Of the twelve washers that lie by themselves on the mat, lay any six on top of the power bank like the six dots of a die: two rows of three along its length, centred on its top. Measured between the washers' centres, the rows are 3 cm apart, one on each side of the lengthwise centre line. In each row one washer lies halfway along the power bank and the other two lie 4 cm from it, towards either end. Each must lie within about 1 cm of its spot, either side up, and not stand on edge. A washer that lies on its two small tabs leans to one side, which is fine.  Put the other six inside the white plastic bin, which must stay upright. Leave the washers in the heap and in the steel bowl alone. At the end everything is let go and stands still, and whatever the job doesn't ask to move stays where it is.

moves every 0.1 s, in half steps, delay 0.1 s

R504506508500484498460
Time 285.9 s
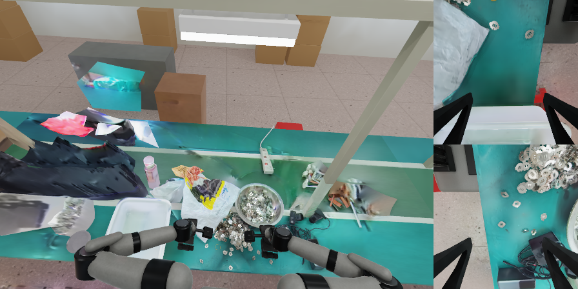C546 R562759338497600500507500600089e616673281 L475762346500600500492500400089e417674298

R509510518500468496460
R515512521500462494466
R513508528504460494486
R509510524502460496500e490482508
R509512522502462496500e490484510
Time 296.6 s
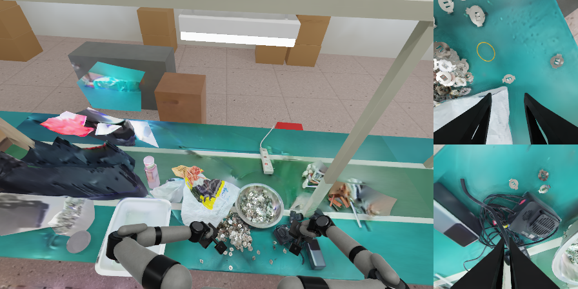C546 R605769353506599511416499554006e616668278 L496784352500600501432501426041e429687313

L500516498
L500510498
L500506498
hold
L498504498
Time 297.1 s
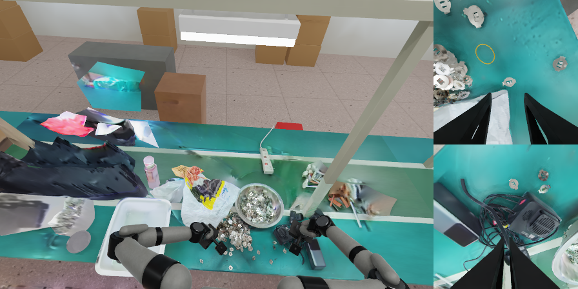C546 R605769353506599511416499554006e616668278 L496785351500600501432501426041e429688314

L498504498
hold
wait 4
L500526500500494500500
L500552500500490500500
L500548496498492500500
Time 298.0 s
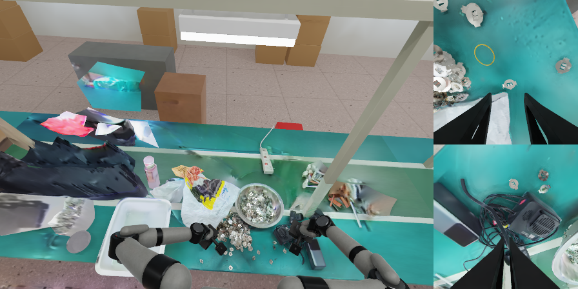C546 R605769353506599511416499554006e616668278 L496789352500600501434501425041e430689314

L504528498
L504506506502498500469
L502500504502498500469
L498498504502498500481
L500498504502498500490
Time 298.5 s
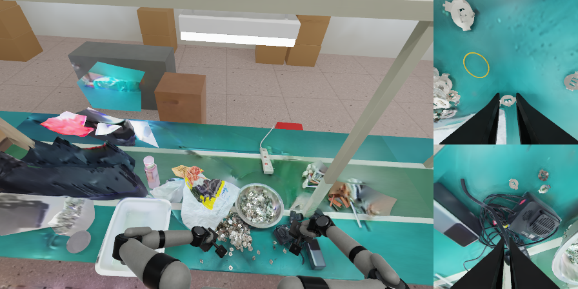C546 R605769353506599511416499554006e616668278 L496795350501600500435500424020e431694315

L500498504500498500490
L498498504500498500490
L498464500
L498428500
L478402507
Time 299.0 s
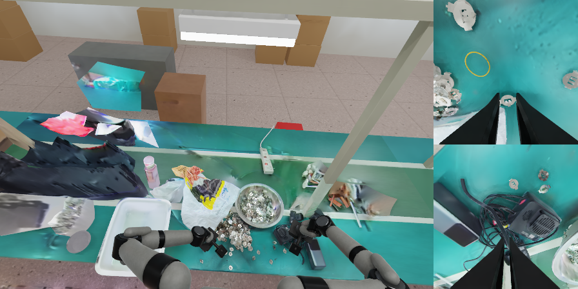C546 R605769353506599511416499554006e616668278 L497791350501600500435500424020e430692314

L450402512
L424406513
L418406511
L446442508
L478478505
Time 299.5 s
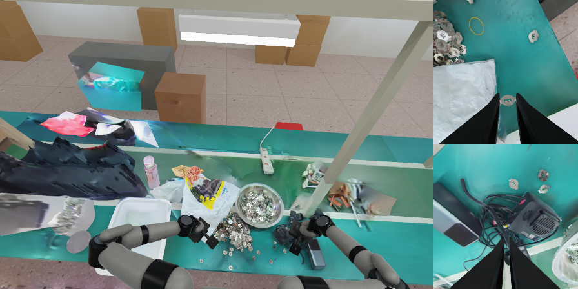C546 R605769353506599511416499554006e616668278 L484769353500600501436501423020e422675305

L504498496
L506500494
L506500494
L506500494
L506498494
L504498496
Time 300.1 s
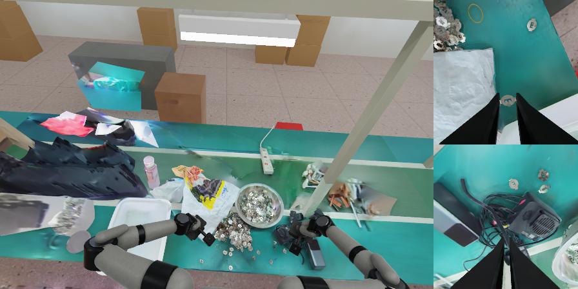C546 R605769353506599511416499554006e616668278 L482767354500600502437501423020e421672303

L500500500
hold
hold
hold
R496506496498510500524 L470494505500492500490
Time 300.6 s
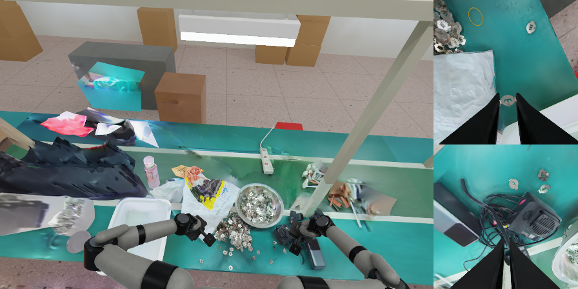C546 R605769353506599511416499554006e616668278 L482767353500600501436501423020e421672302

R492510494498518502524 L442488510500484500490
R486514491496522504513 L421486515502476502490
R485514487496512502500 L445488516504484502490
R486514489496512502500 L444490514502484502490
R486514491496518502500 L433490517502482500490
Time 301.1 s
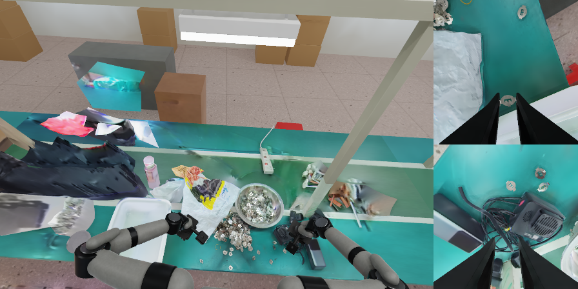C546 R605770352507599509424499565029e616669278 L473766353500600499444499417020e418668297

R483516487496522504500 L415490523504476500490
R483514487496514504500 L439494516504482502490
R485512487496514504500 L444494514502484502490
R488512488496518502500 L434494512502482500490
R483516487496520504500 L419494519502478500490
